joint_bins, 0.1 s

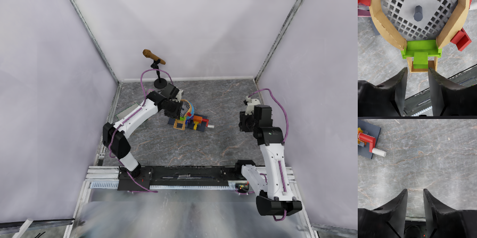R joints 0 46 59 -57 -3 -3, 213 -296 238, 71 5 -70, 8 -100 1, 27. L joints -38 95 89 -57 3 -17, 285 58 196, 32 -33 -89, -40 -90 19, 31. Camera -173 0 971, 50 5 -87, 1 -100 -5

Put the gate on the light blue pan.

128 128 128 128 128 128 81 131 129 128 129 133 136 89
